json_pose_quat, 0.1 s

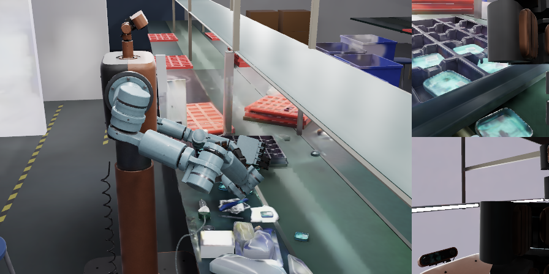R 357 -104 203, 2 21 98, 46 -87 18, 57, tips -73 -68 112, -85 -134 118, -64 -151 116, -14 -82 62, 5 -92 54. L 515 77 36, 19 80 -57, 98 -15 10, 57, tips -73 73 109, -83 141 115, -59 151 113, -12 83 61, 8 92 54. Camera 40 -1768 853, 13 93 -34, 99 -14 0
{"right": {"position": [0.357, -0.104, 0.203], "rotation": [0.233, -0.036, -0.100, -0.967], "gripper": 0.057, "thumb": [-0.073, -0.068, 0.112], "index": [-0.085, -0.134, 0.118], "middle": [-0.064, -0.151, 0.116], "ring": [-0.014, -0.082, 0.062], "little": [0.005, -0.092, 0.054]}, "left": {"position": [0.515, 0.077, 0.036], "rotation": [0.264, -0.658, -0.595, -0.379], "gripper": 0.057, "thumb": [-0.073, 0.073, 0.109], "index": [-0.083, 0.141, 0.115], "middle": [-0.059, 0.151, 0.113], "ring": [-0.012, 0.083, 0.061], "little": [0.008, 0.092, 0.054]}}

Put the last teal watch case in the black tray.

{"right": {"position": [0.357, -0.104, 0.204], "rotation": [0.232, -0.036, -0.101, -0.967], "gripper": 0.060, "thumb": [-0.073, -0.069, 0.112], "index": [-0.084, -0.133, 0.118], "middle": [-0.064, -0.150, 0.116], "ring": [-0.014, -0.081, 0.062]}, "left": {"position": [0.518, 0.091, 0.032], "rotation": [0.261, -0.661, -0.592, -0.381], "gripper": 0.060, "thumb": [-0.072, 0.073, 0.108]}}
